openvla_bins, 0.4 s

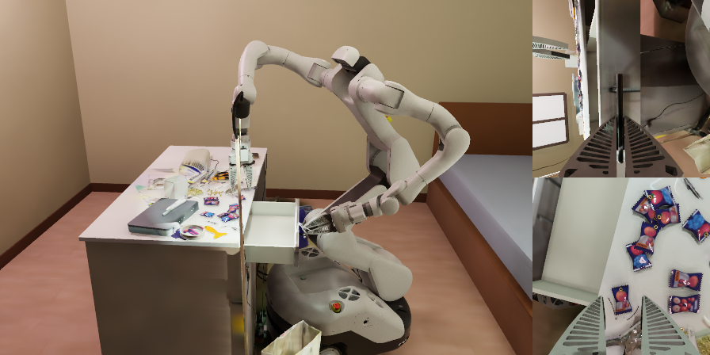R -109 47 2016, -1 95 30, -98 4 -18, 62. L 160 206 1868, -93 33 20, 37 88 29, 9. Camera 896, 0 -94 -34

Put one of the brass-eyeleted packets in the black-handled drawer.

127 130 134 133 111 121 111 129 128 128 129 128 128 12
